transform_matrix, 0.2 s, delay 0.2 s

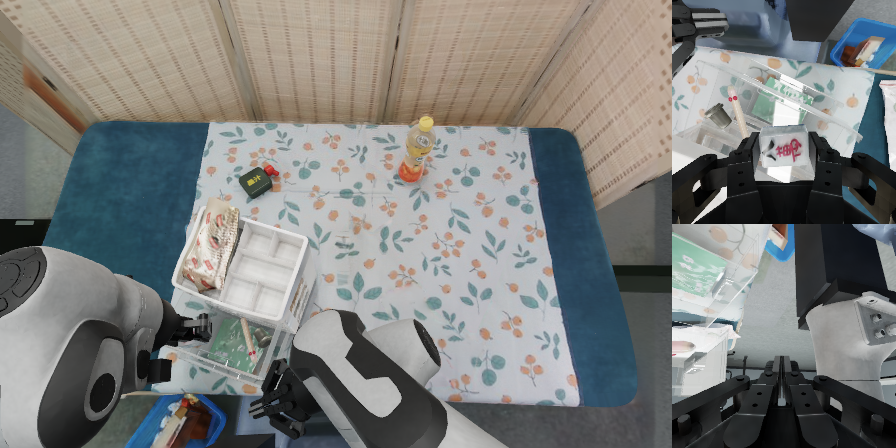R 171 112 164, -24 80 -55, -96 -29 0, 1. L 286 217 245, -3 -10 -100, -8 99 -9, 42. Camera 203 -28 869, 40 -1 -92, -5 -100 -1
right matrix: 0.157 -0.957 -0.242 0.171 -0.527 -0.289 0.800 0.112 -0.835 0.002 -0.550 0.164; gripper: 0.001
left matrix: -0.996 -0.080 -0.028 0.286 -0.077 0.993 -0.095 0.217 0.035 -0.093 -0.995 0.245; gripper: 0.042

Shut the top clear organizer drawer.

right matrix: 0.037 -0.998 -0.043 0.232 -0.675 -0.057 0.736 0.092 -0.737 0.002 -0.676 0.168; gripper: 0.000
left matrix: -0.984 -0.177 -0.033 0.292 -0.170 0.974 -0.148 0.228 0.058 -0.140 -0.988 0.241; gripper: 0.002
